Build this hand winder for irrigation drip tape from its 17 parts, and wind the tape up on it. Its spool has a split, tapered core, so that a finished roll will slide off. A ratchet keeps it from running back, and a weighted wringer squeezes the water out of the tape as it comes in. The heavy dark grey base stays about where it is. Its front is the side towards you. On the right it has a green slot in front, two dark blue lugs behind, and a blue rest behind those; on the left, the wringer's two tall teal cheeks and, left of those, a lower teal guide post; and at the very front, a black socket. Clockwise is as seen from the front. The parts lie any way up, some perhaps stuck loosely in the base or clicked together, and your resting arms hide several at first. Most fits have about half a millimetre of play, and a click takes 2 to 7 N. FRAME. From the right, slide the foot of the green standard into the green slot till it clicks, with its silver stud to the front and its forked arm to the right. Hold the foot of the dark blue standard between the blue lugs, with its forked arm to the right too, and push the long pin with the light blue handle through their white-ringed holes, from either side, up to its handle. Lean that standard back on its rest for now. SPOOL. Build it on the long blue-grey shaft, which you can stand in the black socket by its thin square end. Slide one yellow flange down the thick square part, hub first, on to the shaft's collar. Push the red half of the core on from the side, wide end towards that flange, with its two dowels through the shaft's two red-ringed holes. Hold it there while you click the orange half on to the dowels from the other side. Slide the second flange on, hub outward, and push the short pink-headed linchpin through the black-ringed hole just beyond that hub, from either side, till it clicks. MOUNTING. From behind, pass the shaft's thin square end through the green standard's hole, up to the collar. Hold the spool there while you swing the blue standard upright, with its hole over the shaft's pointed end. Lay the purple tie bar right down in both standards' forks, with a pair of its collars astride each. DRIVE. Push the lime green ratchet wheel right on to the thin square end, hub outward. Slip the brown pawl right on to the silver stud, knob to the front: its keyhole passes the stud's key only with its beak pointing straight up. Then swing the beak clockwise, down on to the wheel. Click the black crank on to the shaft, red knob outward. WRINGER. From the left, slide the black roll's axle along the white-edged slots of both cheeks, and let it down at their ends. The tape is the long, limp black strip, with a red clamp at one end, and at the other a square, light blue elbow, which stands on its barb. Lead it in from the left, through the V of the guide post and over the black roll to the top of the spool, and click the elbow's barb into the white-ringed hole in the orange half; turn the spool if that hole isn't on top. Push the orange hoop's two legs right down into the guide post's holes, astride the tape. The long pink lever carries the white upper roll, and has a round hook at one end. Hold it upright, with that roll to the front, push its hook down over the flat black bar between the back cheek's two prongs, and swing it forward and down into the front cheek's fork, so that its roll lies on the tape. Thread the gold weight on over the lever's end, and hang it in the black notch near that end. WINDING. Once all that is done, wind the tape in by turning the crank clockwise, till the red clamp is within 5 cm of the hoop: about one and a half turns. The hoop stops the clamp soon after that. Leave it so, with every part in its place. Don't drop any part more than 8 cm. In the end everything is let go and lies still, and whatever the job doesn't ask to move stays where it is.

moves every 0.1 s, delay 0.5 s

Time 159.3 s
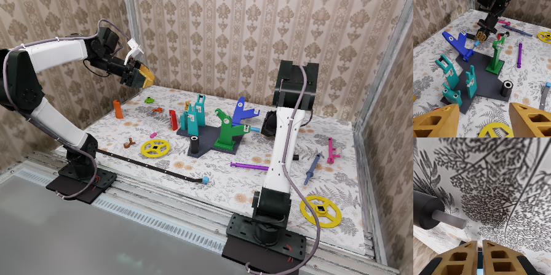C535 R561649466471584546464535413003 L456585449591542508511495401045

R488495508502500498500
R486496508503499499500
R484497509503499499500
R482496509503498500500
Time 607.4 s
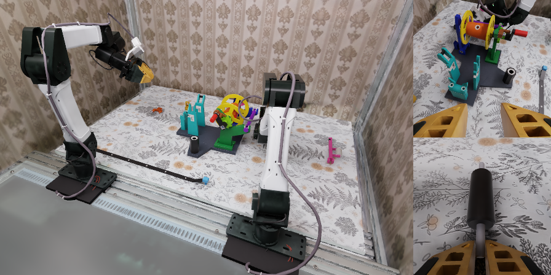C535 R572654470532549581593502462007 L453588461588547491494493400029

R504476483496500501493 L506489497500503495500
R506464482498502501493 L506489497500503495500
R506455485 L505490498500502495500
R501448491503502499493 L503494498499502496500
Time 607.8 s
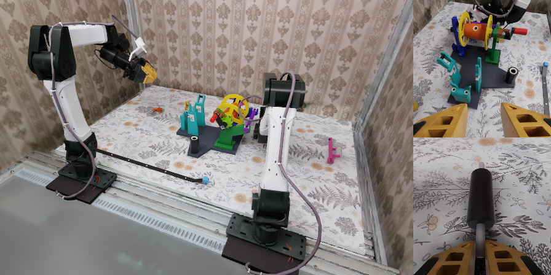C535 R572654470532549581593502462007 L455588463588546487488495401029

R496448493 L501498499
R494451495
R492447498503501500493
R491442503504501499493
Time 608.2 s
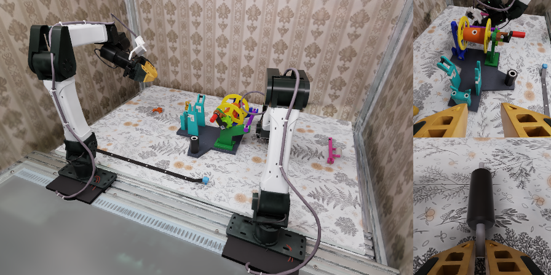C535 R573649465532555577592500462007 L455587463589544486486497401029

R488437505505501499493
R485437504506502499493
R485439502506503499493
R485440500505503499493
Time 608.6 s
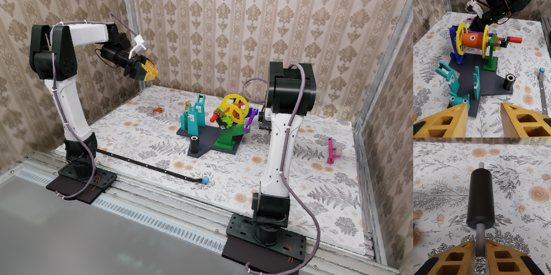C535 R573637461532557576592500461007 L456586462590541484485496401029

R490452501505503500493
R489451501506504500493
R487450500505504500493
R483444501506504499493
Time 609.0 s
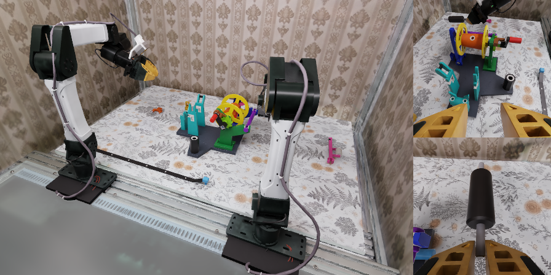C535 R570623462531556576593499463007 L456586462590541484485496401029

R479437502508503499493
R477437502508504499493
R477442501507505500493
R474447500507505500493
